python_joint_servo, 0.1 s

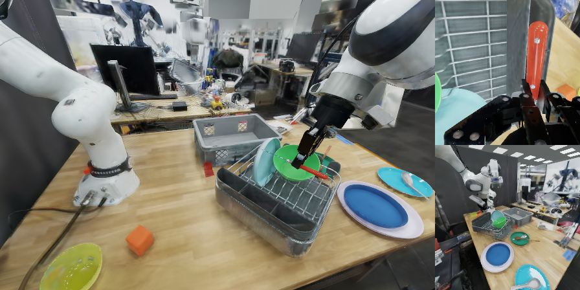R joints -7 10 29 -131 35 138 -35, 467 275 255, -11 43 -89, -47 77 43, 13. Camera 187 577 536, 80 -24 -55, -27 -96 2
arm.servo_j([-0.115, 0.168, 0.508, -2.282, 0.605, 2.412, -0.604])
arm.gripper.move(0.013)

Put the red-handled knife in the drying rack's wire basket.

arm.servo_j([-0.104, 0.192, 0.515, -2.252, 0.620, 2.416, -0.590])
arm.gripper.move(0.000)
